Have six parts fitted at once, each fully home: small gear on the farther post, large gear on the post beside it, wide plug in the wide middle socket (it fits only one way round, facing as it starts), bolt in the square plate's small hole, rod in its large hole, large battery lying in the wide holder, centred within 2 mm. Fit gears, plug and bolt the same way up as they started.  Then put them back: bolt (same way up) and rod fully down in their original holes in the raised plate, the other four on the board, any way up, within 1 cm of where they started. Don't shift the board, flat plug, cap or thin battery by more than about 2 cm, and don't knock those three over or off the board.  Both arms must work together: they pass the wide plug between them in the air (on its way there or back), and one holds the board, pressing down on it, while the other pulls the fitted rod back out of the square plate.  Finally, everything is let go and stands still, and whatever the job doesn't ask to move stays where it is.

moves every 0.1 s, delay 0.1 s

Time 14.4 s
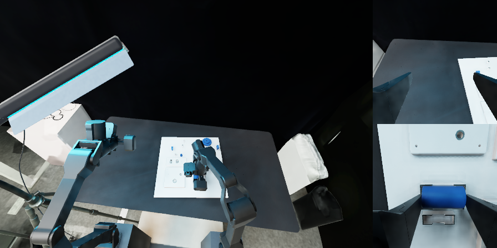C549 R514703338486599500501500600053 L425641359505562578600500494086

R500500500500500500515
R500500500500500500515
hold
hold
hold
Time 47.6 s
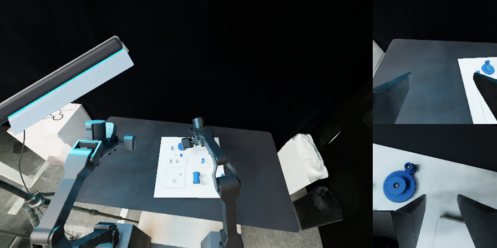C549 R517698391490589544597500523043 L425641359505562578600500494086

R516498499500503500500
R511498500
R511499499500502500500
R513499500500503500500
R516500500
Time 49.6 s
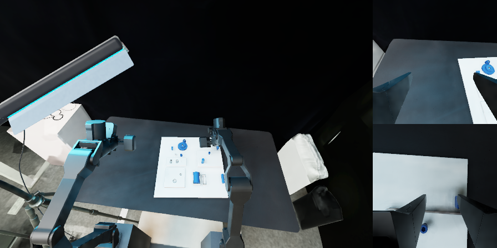C549 R543698389497590544600500506043 L425641359505562578600500494086

R507501500
R507501500
R505501500
R506501500500502500500
R505501499
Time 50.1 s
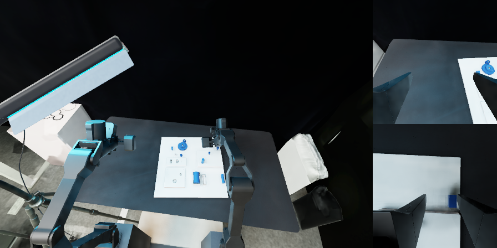C549 R546698389498590544600500505043 L425641359505562578600500494086

R505501499
R505500500
R504500501
R505501500500501500500
R505500500
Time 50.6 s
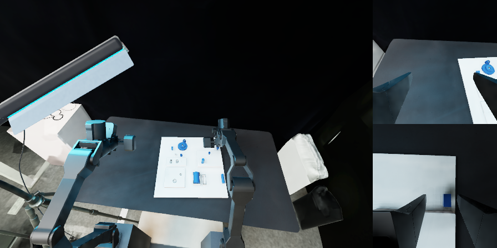C549 R549699389499590544600500503043 L425641359505562578600500494086

R505501499500501500500
R505501500
R505502500500502500500
R504500500
hold
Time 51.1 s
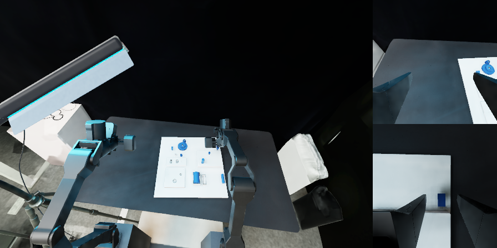C549 R551699389499590544600500501043 L425641359505562578600500494086

hold
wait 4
R500503500500500500489
R500505500500499500489
R500506499
R500506499499499500506
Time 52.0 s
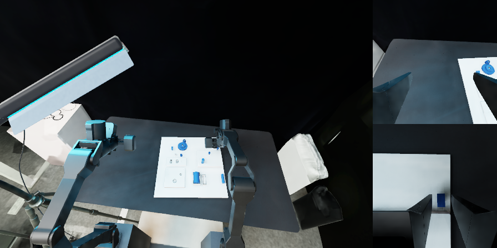C549 R551700389499590544600500501034 L425641359505562578600500494086

R500506499
R500504500
R500503500
R500504500
R500506500
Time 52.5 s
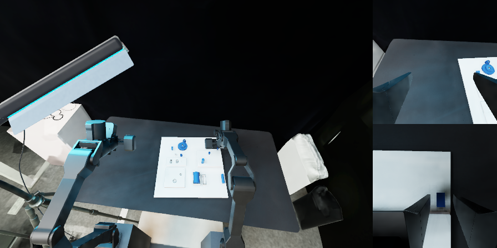C549 R551702388499590543600500502031 L425641359505562578600500494086

R500505500
R500505500
R500505500
R500505500
R500504500
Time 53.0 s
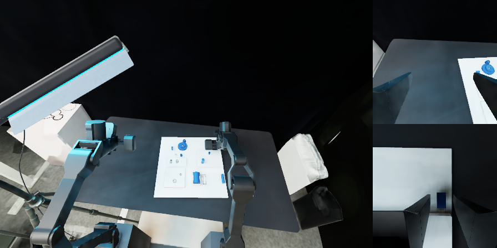C549 R551705388499590543600500502031 L425641359505562578600500494086

hold
hold
hold
hold
R500500500500500500469
R500500500500500500469
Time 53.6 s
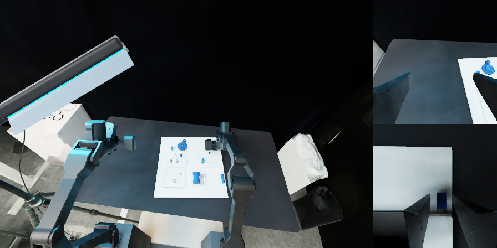C549 R551705388499590543600500502017 L425641359505562578600500494086

R500500500500500500483
R500500500500500500492
R500500500500500500492
R500500500500500500492
R497494499
R496489498500501501492
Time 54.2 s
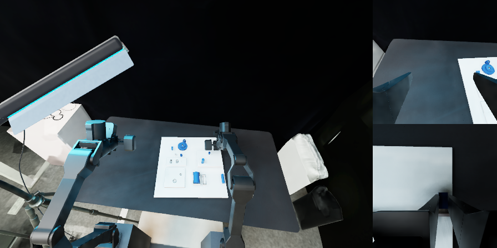C549 R551705388499590543600500502009 L425641359505562578600500494086

R496488498
R493490498
R490491497500501501492
R488491496499501502492
R488490496
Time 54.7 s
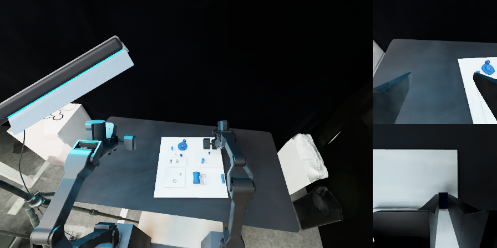C549 R547700387498591542600502501009 L425641359505562578600500494086

R489490495
R491492496500501501492
R489495496
R488496495499501502492
R487495494
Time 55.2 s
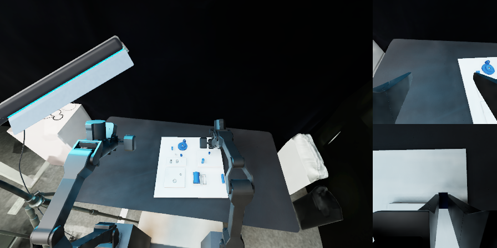C549 R541697385496591542600504500009 L425641359505562578600500494086

R486495495
R486496494499500501492
R487496495
R487495495499500502492
R491497496
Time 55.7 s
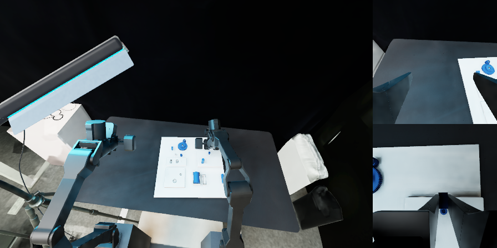C549 R534695382495591540600506499009 L425641359505562578600500494086

R491497496
R488497495
R486497495500500501492
R486498495499500502492
R487498495
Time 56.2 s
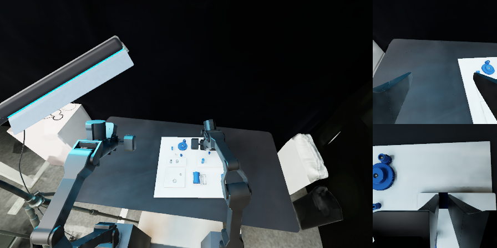C549 R528694380493592539600508499009 L426641359505562578600500494086

R486497494
R486497494499500501492
R491498496
R491498497
R489500496500500501492
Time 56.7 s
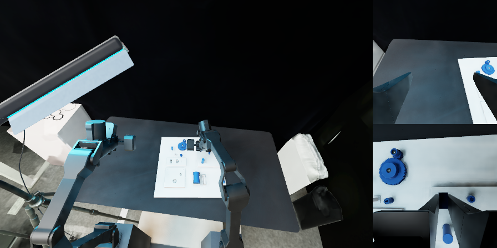C549 R523694378492592538600509499009 L426641359505562578600500494086

R485499494499500502492
R486499495
R486499495499500501492
R487499495
R486499494499500502492
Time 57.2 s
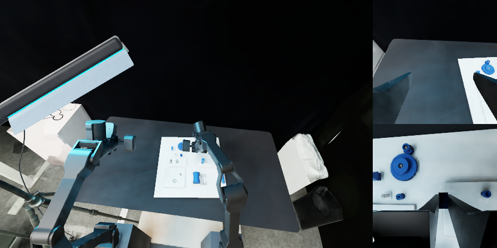C549 R515694375490593536599511499009 L426641359505562578600500494086

R491500496
R491500496
R489501495
R486501494499499501492
R486501494
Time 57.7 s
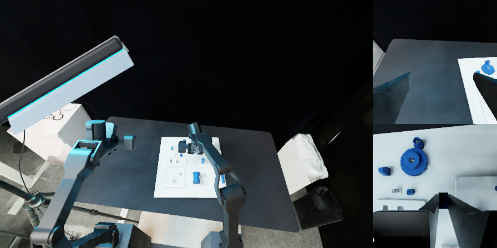C549 R509694373488593535599513499009 L426641359505562578600500494086

R486500495
R486501495500500501492
R486501495
R492501497499500501492
R492501497
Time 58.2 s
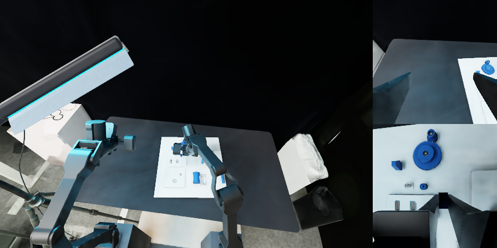C549 R503695370487593535599514500009 L426641359505562578600500494086

R488503496
R486504495499500501492
R487504495
R489503495
R490502496499500501492
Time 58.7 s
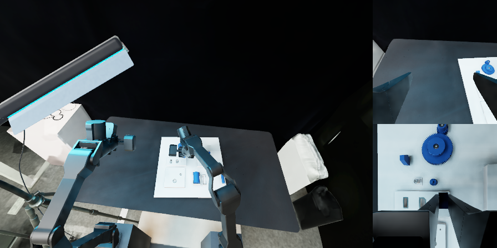C549 R497696368485593533599516499009 L426641359505562578600500494086

R490503496
R491503497
R493502497
R493502498
R495503498499500501492
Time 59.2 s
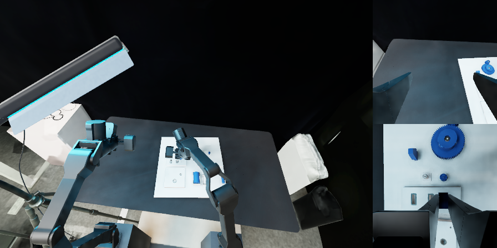C549 R493698366485593532599516500009 L426641359505562578600500494086

R496504498
R496503499
R496502499
R496502498
R496502498
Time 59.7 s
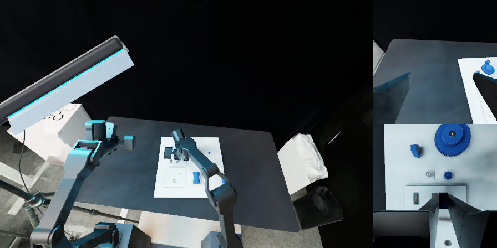C549 R491699366484594531599517499009 L426641359505562578600500494086

R497503498
R496503498499501500492
R496503499
R496502499
R497502499
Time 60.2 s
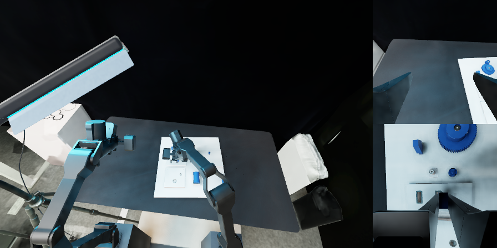C549 R489701365484594531599517498009 L426641359505562578600500494086

R496503499
R497503499
R498502499
hold
hold
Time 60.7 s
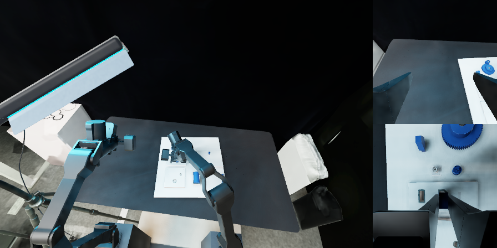C549 R488702364484594531599517498009 L426641359505562578600500494086

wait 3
R500501501500500501492
R501504501
R501503500
R500503499
R500504500
R502503501500500499492
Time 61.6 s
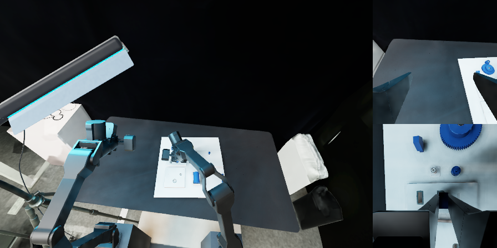C549 R488703365484594531598518498009 L426641359505562578600500494086

R503503501501500498492
R500502501504501495492
R498503500506501492492
R499503500506501492492
R499503499505500493492
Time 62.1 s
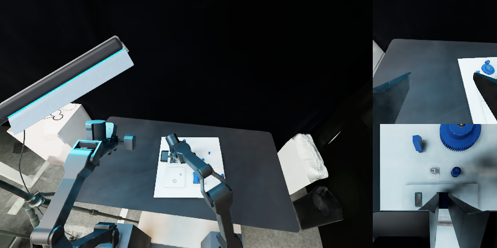C549 R488704365493593537600508499009 L426641359505562578600500494086

R500504500505500493492
R500505500505500493492
R500504499504500495492
hold
hold
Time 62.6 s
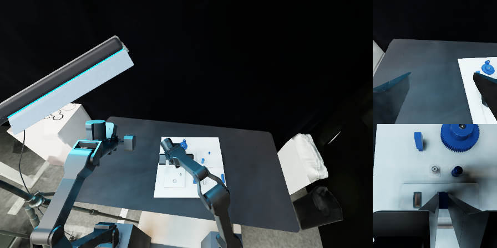C549 R488705365501590543600500499009 L426641359505562578600500494086

hold
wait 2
R500500500500500500522
R500500500500500500522
R501501500500500500519
R500499500
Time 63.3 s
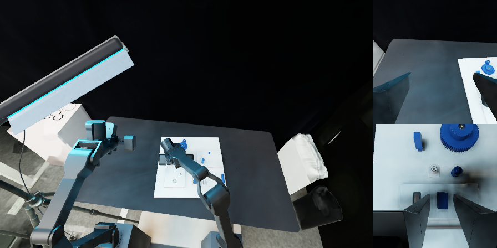C549 R488706365501590543600500499031 L426641359505562578600500494086

hold
hold
R499498500
R500500500
R500494500
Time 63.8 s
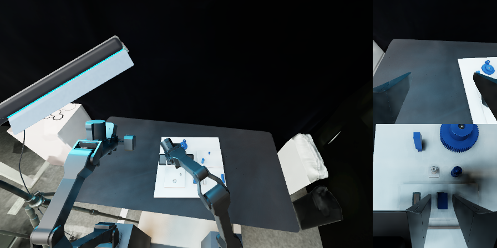C549 R488706365500590543600500499029 L426641359505562578600500494086

R500488500
R500487500
R505490501
R511492503
R513493503499499500500
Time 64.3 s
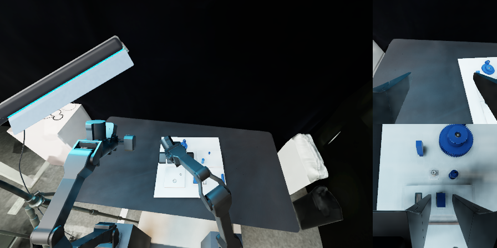C549 R489701366500590544600500499029 L426641359505562578600500494086

R513492503
R508494502
R510497503
R512497503500499500500
R515498503
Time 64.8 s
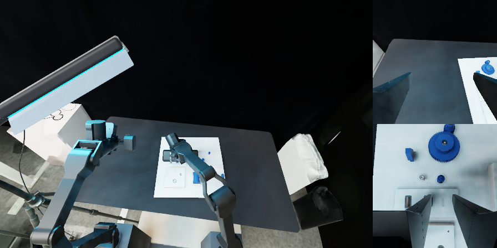C549 R495698367500591542600500500029 L426641359505562578600500494086

R514497504
R514498504499499499500
R514498503
R514498503
R512498503
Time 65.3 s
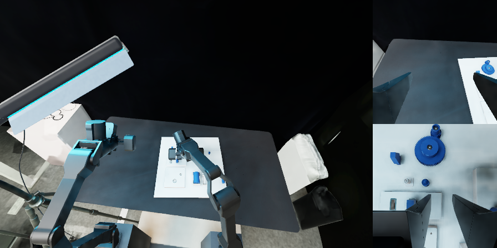C549 R502697369500591542600500502029 L426641359505562578600500494086

R512498503
R514499503
R515500504500499500500
R514500504
R514499504
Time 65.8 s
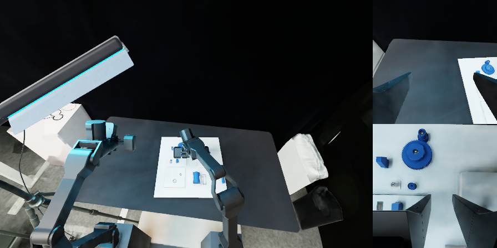C549 R509696370499591542600500502029 L426641359505562578600500494086

R514499504
R515499504500499500500
R514500503
R513500503
R513500504
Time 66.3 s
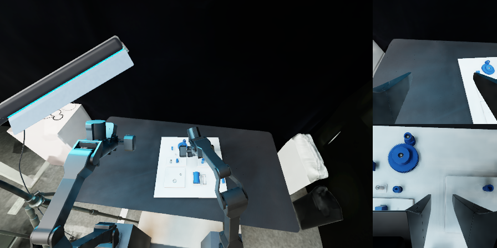C549 R516696372499591542600500503029 L426641359505562578600500494086

R514501503
R515501504500499500500
R514501504
R514501504
R514501503
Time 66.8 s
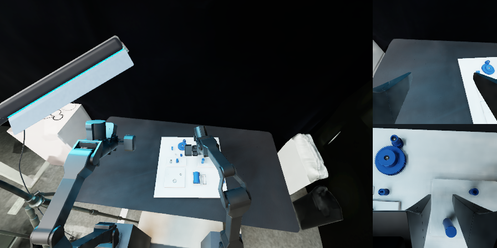C549 R523696374498591542600500504029 L426641359505562578600500494086

R513501503500499500500
R513503504
R514504504501499500500
R513504504
R512504503
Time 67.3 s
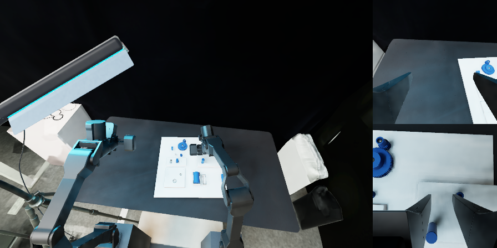C549 R530697376498590543600500505029 L426641359505562578600500494086

R510504503500499500500
R509504502
R509503502
R508503502
R507503502500499499500
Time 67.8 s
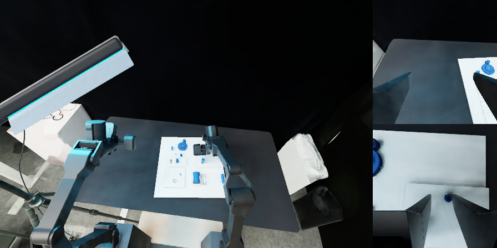C549 R534699377497590543600501506029 L426641359505562578600500494086

R506502502
R504501502
R503503501
R502504500
R500505500
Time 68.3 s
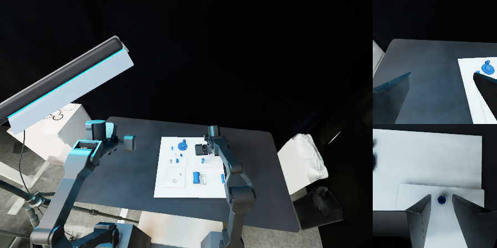C549 R536700377497590543600500507029 L426641359505562578600500494086

R500506500
R500506500
R500506500
R500505500
R500506499
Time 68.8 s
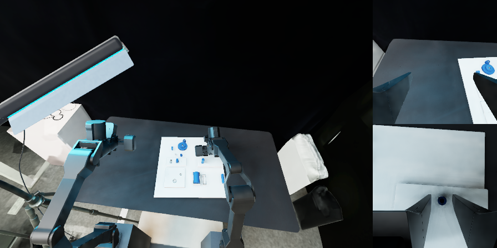C549 R536702377497590543600500507029 L426641359505562578600500494086

R501505500
R501505500
R500505500
R500504500
hold
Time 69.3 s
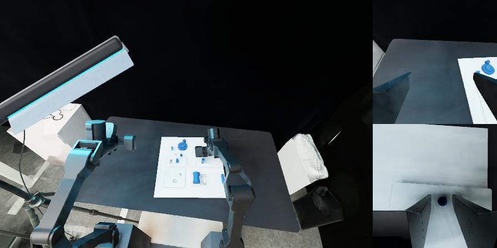C549 R536704377497590543600500507029 L426641359505562578600500494086

hold
hold
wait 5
R500499500501500500471
R500500500501500500471
R500500500500500500485
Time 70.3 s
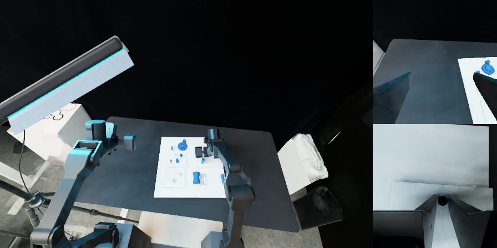C549 R536705377497590543600500507009 L426641359505562578600500494086

R501500500500500500492
R500499501500500500492
R499500500500500500492
R500494501
R500488500
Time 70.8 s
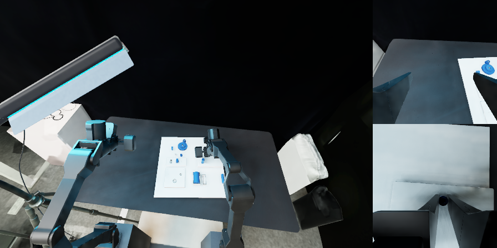C549 R536705377497590543600500507009 L426641359505562578600500494086

R500484500
R500490500
R498491498500499500492
R496490495499498500492
R494488494498498500492
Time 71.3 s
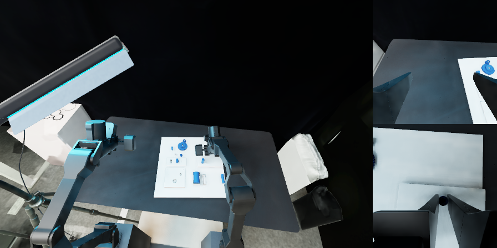C549 R536699377497590543600500508009 L426641359505562578600500494086

R493487494
R494490496
R493492495499498500492
R491494493498497500492
R490493492498497500492
